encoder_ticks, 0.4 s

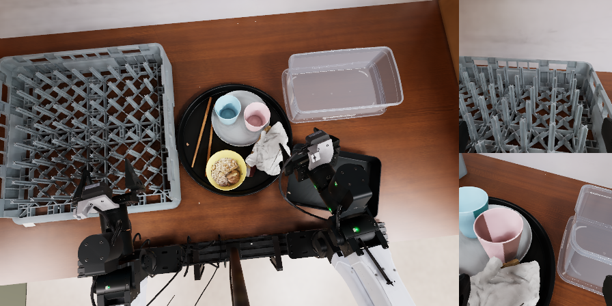R joints 8 36 13 0 -6 -8, 272 -191 166, 88 24 -40, 31 -95 10, 94. L joints 3 1 1 -4 -7 -1, 242 275 203, 99 16 -6, 16 -99 0, 94. Camera 143 3 778, 18 -2 -98, -11 -99 0
2137,2458,2193,2043,1976,1953,94,2083,2062,2063,2007,1965,2035,94

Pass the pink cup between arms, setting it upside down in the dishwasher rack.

2184,2799,2456,1946,1935,1892,94,2083,2062,2063,2007,1965,2035,94
